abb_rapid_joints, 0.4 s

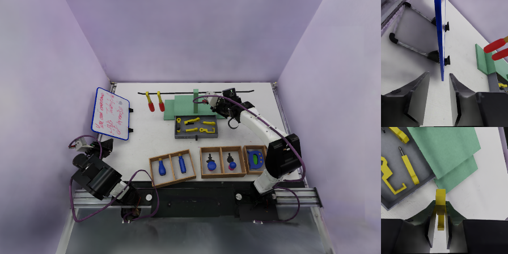R joints 22 95 75 -28 -4 -43, 416 -150 160, 61 32 -73, 77 -48 43, 12. L joints 57 80 9 58 54 -30, 265 444 102, 99 4 -13, 11 -76 64, 30. Camera -165 7 950, 52 1 -86, 0 -100 -1
T_ROB_R: MoveAbsJ [21.6,94.5,75.3,-27.6,-3.9,-43.1], vmax, fine, tool0;
T_ROB_R: g_MoveTo 11.8;
T_ROB_L: MoveAbsJ [57.1,80.3,9.5,57.9,54.1,-30.3], vmax, fine, tool0;
T_ROB_L: g_MoveTo 30.2;

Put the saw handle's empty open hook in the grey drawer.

T_ROB_R: MoveAbsJ [31.2,112.3,96.9,-53.3,1.6,-48.7], vmax, fine, tool0;
T_ROB_R: g_MoveTo 0.0;
T_ROB_L: g_MoveTo 30.0;
